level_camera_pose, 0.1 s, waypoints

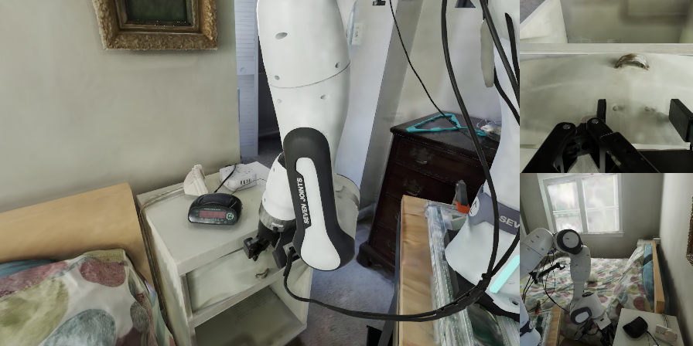R 13 507 559, -16 92 34, -83 6 -55, 64. Camera 633, 0 44 90, 100 0 0
R503627390484592534417506445064

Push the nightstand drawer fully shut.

R501627393482592535416504446063
